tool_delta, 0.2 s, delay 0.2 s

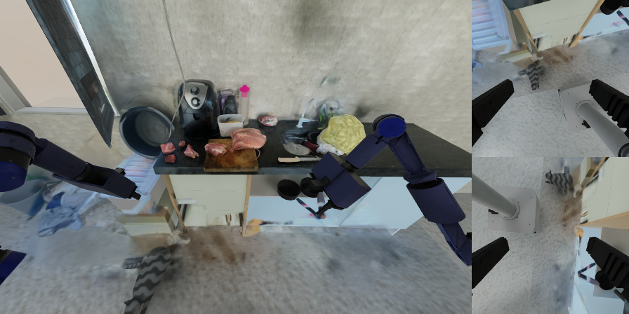R 266 434 332, -37 93 -4, -9 1 100, 82. L -338 403 324, 8 93 35, 97 0 -23, 82. Base. Camera 600, 1 61 79, 100 -2 0

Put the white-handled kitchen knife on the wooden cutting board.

R500500500500500500499 L500500500 B520500500
